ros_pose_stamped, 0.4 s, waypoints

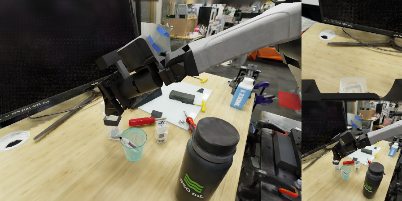R 561 271 125, 82 21 -53, 25 -97 1, 43. Camera 271 503 398, 44 -70 -55, -83 -55 3
pose: {position: {x: 0.5606, y: 0.2712, z: 0.1250}, orientation: {x: -0.866, y: -0.114, z: -0.483, w: 0.056}}
gripper: {position: 0.0433}

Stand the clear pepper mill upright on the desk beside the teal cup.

pose: {position: {x: 0.5584, y: 0.2794, z: 0.1223}, orientation: {x: -0.863, y: -0.129, z: -0.484, w: 0.066}}
gripper: {position: 0.0000}
